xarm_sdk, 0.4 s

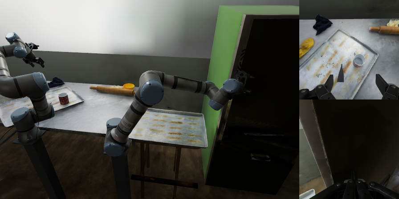R 233 -1154 417, 75 -49 -43, -55 -84 0, 0. L 377 409 433, 48 1 -88, 1 -100 0, 88. Camera -880 -711 965, 85 13 -52, 15 -99 0
right.set_servo_cartesian([233.2, -1153.8, 417.4, -179.9, -64.3, -33.3])
right.set_gripper_position(4)
left.set_servo_cartesian([377.4, 408.6, 433.4, -179.9, -28.8, 0.4])
left.set_gripper_position(849)

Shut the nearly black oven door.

right.set_servo_cartesian([268.2, -1149.0, 417.5, -179.8, -64.3, -33.4])
right.set_gripper_position(0)
left.set_gripper_position(850)
